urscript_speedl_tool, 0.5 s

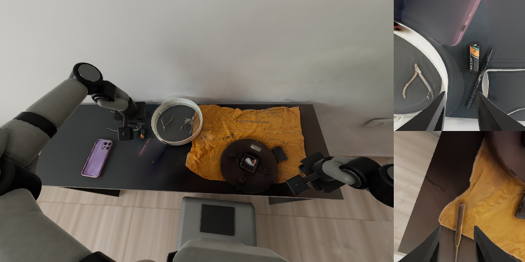R 319 577 103, 0 100 -1, -40 1 92, 34. L -263 538 315, 0 100 4, -100 0 -3, 31. Base. Camera 631, -7 89 45, 100 7 0

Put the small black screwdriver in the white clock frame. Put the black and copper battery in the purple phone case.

speedl(in_tool([0.000, 0.000, 0.000, 0.00, 0.00, 0.00]), a=5) # right
rq_move(159) # right
speedl(in_tool([0.039, 0.043, 0.081, 0.01, 0.09, -0.06]), a=5) # left
rq_move(164) # left
set_base([0.000, 0.000, 0.000])
